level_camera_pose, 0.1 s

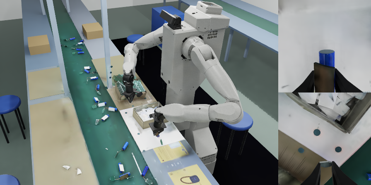R -65 1199 1637, 8 100 -2, -54 3 -84, 16. L 116 1254 1332, -8 98 16, 94 2 34, 28. Camera 1310, 0 56 83, 100 0 0
R484800659508600498446503416016 L529813583492598516594502534028

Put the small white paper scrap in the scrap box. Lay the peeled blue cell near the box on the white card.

R490798653511599495449502414000 L536815581495599515594499534000
